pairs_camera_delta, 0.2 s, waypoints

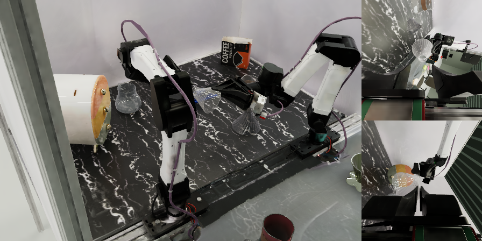R 117 -96 1236, -82 18 -54, 20 -79 -58, 5. L 8 -100 1207, 72 13 69, 53 -73 -42, 60. Camera 938, 0 -79 -62

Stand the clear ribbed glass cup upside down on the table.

R: position x=+0 y=+1 z=+1 rotation rx=-0.3 ry=+0.2 rz=-0.5 grip=-5 | L: grip=+1
